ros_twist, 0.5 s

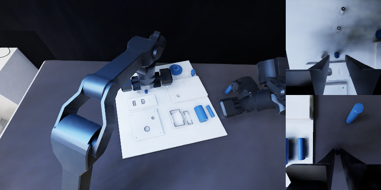R 388 -240 31, 34 9 -93, 26 -96 0, 9. L 457 94 46, 20 3 -98, 20 -98 1, 33. Camera 118 70 538, 52 6 -85, 5 -100 -4

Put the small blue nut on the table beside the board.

right_twist: {linear: {x: 0.000, y: 0.000, z: 0.000}, angular: {x: 0.00, y: 0.00, z: 0.00}}
right_gripper: {position: 0.002}
left_twist: {linear: {x: 0.001, y: -0.001, z: -0.017}, angular: {x: 0.01, y: 0.00, z: -0.01}}
left_gripper: {position: 0.033}
